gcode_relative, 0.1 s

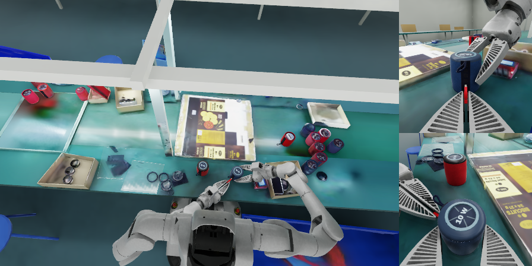R 416 -176 43, 13 73 -67, 98 -18 0, 81. L 359 -111 30, 69 -64 -33, -68 -73 -1, 6. Camera -106 44 1336, 53 3 -85, 9 -100 2

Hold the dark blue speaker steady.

T1 G91 G1 X0.0 Y0.0 Z0.0 A0.0 B0.0 C0.0 S75.4
T2 G91 G1 X1.0 Y-0.8 Z-0.3 A0.0 B0.0 C0.0 S0.9
